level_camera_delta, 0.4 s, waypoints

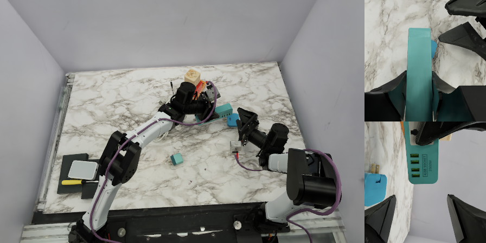R 224 781 417, -71 18 68, -13 -98 12, 79. L 133 787 444, 92 34 21, 28 -15 -95, 31. Camera 889, -1 89 45, 100 1 0

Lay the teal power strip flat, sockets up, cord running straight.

R485503513499501499500 L500504502500499501469
